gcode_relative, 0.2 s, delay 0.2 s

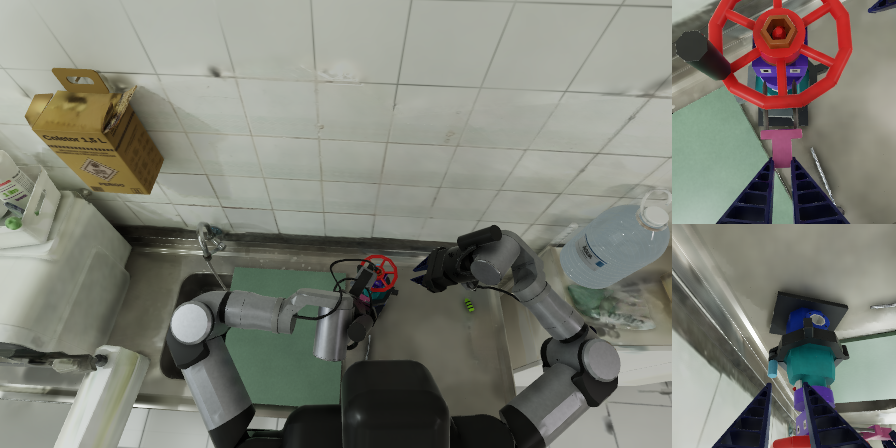R 422 -168 200, 18 39 -90, -94 34 -4, 28. L 340 -7 211, 42 -27 -87, -54 -84 -1, 16. Camera 58 50 1170, 48 0 -88, -2 -100 -1

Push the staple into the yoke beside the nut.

T1 G91 G1 X0.0 Y0.0 Z0.0 A0.0 B0.0 C0.0 S28.5
T2 G91 G1 X3.2 Y-0.7 Z0.2 A0.1 B0.1 C0.0 S0.0
